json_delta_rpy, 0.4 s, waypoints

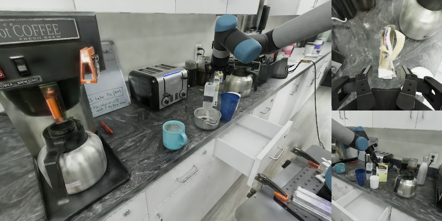R 600 -5 167, 34 -38 -86, -75 -66 0, 52. Camera 47 639 425, 75 -44 -49, -52 -85 -2

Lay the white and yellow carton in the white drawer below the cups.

{"arm": {"position": {"x": 8.3, "y": -12.1, "z": -28.3}, "rotation": {"roll": 0.0, "pitch": 0.2, "yaw": 0.0}}}
